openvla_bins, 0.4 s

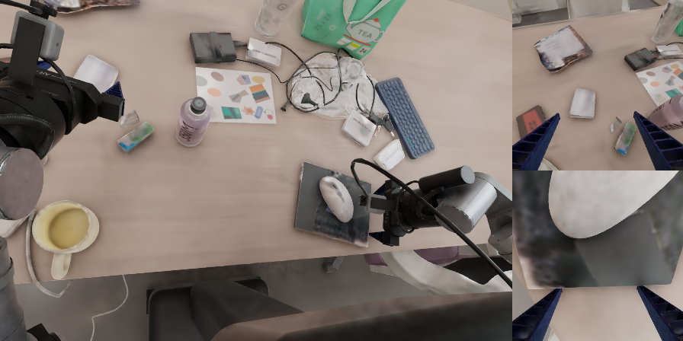R 323 124 827, -36 23 91, 17 -94 31, 103. L -283 -158 485, -2 -62 78, 94 26 23, 103. Camera 702, 31 -24 -92

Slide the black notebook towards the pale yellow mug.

71 117 111 131 124 115 255 128 128 128 128 128 128 255
